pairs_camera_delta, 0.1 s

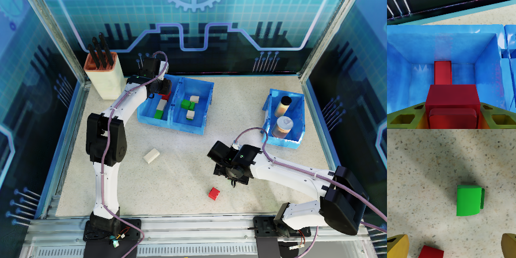R 138 166 868, 1 28 96, 96 27 -9, 74. L -134 -191 1014, 18 -18 97, 97 19 -14, 31. Camera 918, 1 -51 -86

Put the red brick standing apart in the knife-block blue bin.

R: position x=+18 y=+7 z=+2 rotation rx=-0.2 ry=+3.7 rz=-1.0 grip=+1 | L: position x=-6 y=-13 z=+11 rotation rx=+2.9 ry=-0.9 rz=+0.0 grip=-31
